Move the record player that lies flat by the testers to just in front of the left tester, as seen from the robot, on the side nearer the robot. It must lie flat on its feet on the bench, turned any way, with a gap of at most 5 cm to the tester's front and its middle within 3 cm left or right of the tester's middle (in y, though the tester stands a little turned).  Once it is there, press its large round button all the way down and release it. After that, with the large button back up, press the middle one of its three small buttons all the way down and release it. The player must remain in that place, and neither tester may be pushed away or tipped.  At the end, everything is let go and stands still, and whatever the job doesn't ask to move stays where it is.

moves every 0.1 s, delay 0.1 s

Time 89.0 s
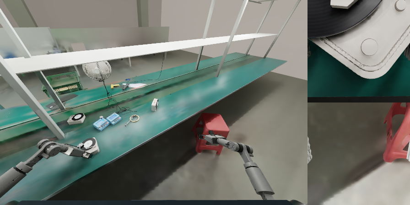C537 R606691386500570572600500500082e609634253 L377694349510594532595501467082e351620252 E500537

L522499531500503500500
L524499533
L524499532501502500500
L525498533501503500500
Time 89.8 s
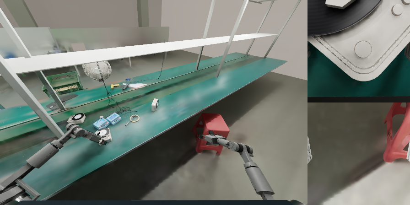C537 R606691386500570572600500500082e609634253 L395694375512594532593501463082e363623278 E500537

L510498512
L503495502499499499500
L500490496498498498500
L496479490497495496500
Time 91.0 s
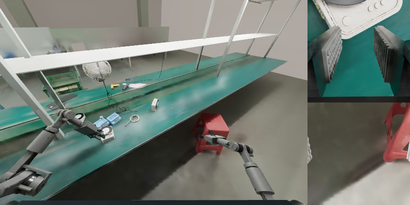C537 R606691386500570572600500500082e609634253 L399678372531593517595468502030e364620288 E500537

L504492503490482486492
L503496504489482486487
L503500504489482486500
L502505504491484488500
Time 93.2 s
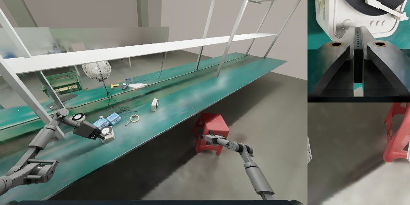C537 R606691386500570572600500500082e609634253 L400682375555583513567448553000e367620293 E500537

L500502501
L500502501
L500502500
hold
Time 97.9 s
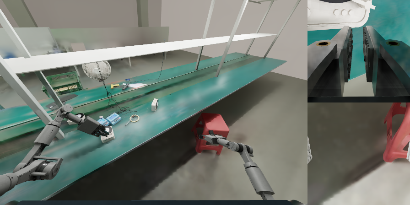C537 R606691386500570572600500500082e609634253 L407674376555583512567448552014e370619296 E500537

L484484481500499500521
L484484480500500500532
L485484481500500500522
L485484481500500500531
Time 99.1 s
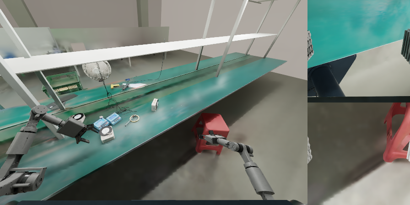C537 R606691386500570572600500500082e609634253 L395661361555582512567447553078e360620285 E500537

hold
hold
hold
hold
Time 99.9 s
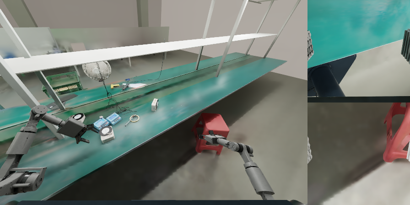C537 R606691386500570572600500500082e609634253 L395661361555582512567447553078e360620285 E500537

hold
hold
hold
hold
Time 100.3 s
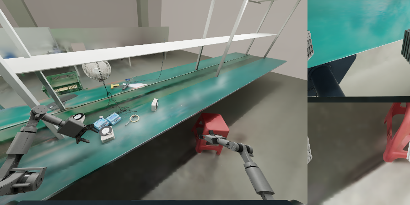C537 R606691386500570572600500500082e609634253 L395661361555582512567447553078e360620285 E500537

done
